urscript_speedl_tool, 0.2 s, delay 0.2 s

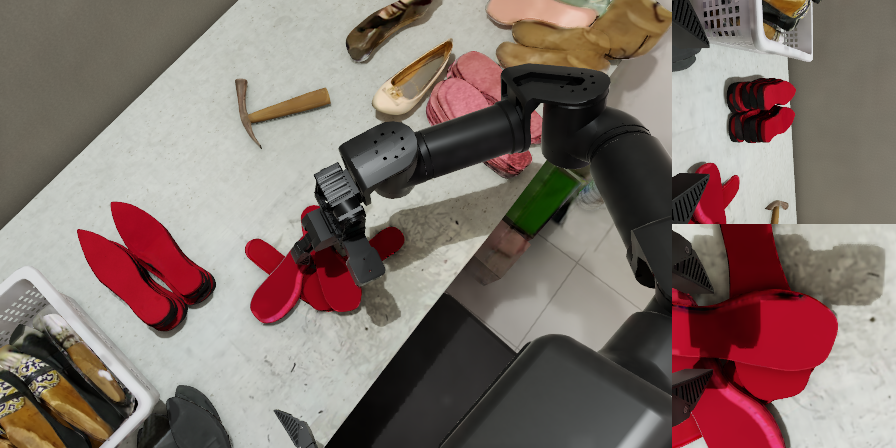R -26 931 189, -10 99 -9, -89 -13 -43, 72. L -147 813 -116, -58 29 76, 79 -2 61, 108. Camera 958, 0 97 25, 100 0 0

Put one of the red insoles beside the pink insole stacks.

speedl(in_tool([0.000, 0.000, 0.000, 0.00, 0.00, 0.00]), a=5) # right
rq_move(88) # right
speedl(in_tool([0.000, 0.000, 0.000, 0.00, 0.00, 0.00]), a=5) # left
rq_move(0) # left
